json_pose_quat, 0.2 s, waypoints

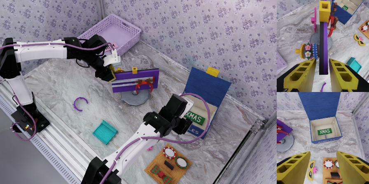R 377 -294 205, 66 1 -75, 2 -100 -1, 61. L 366 79 176, 38 -45 -81, -66 -75 10, 28. Camera -68 -481 1057, 42 38 -82, 67 -74 -1
{"right": {"position": [0.377, -0.294, 0.205], "rotation": [0.005, -0.936, -0.007, -0.353], "gripper": 0.061}, "left": {"position": [0.366, 0.079, 0.176], "rotation": [0.152, 0.895, -0.320, 0.269], "gripper": 0.028}}

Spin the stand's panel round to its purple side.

{"right": {"position": [0.378, -0.294, 0.205], "gripper": 0.060}, "left": {"position": [0.365, 0.083, 0.176], "rotation": [0.170, 0.875, -0.372, 0.258], "gripper": 0.027}}
